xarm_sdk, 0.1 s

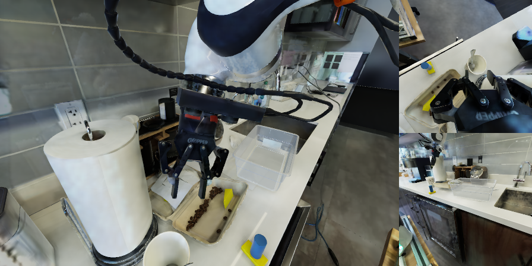R 438 409 386, -34 40 -85, 41 88 25, 51. Camera 252 525 635, 70 -53 -47, -59 -80 2
arm.set_servo_cartesian([438.1, 409.0, 386.2, 163.6, -27.2, 162.9])
arm.set_gripper_position(491)

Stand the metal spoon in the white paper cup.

finish()
